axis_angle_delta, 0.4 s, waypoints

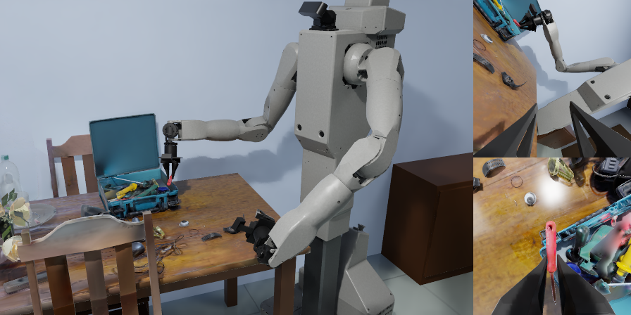R 524 -471 153, 22 28 -93, 77 -64 -1, 16. L 500 98 177, -48 -87 12, -35 31 89, 52. Base. Head -23 60. Camera 1379 1114 894, -58 -74 -34, -79 61 0

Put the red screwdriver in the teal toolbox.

right position: -2.6 -15.6 -1.1; rotation: -0.26 0.09 0.96 26.5; gripper: 0.0
left position: 0.0 0.0 0.0; gripper: 5.4
base: 0.0 0.0 0.0
head: 0.1 -0.1
